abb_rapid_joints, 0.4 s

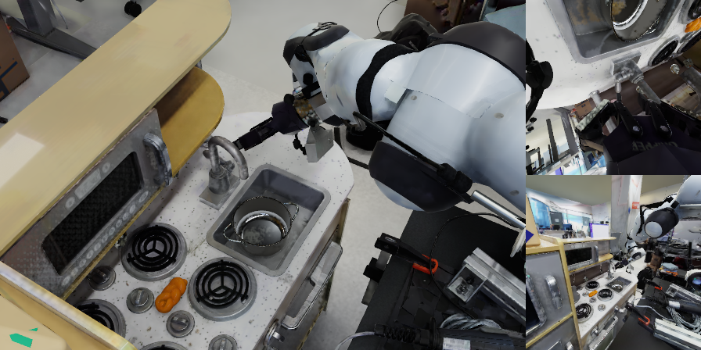R joints 1 73 -38 -81 117 116 -89, 735 -217 106, 66 44 -61, -11 86 50, 38. Camera 275 432 983, 33 -54 -78, -85 -52 0
MoveAbsJ [1.5,73.1,-37.7,-81.1,117.3,115.5,-89.5], vmax, fine, tool0;
g_MoveTo 37.6;

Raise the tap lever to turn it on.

MoveAbsJ [-4.9,86.0,-34.4,-60.7,120.5,117.9,-85.4], vmax, fine, tool0;
g_MoveTo 36.9;
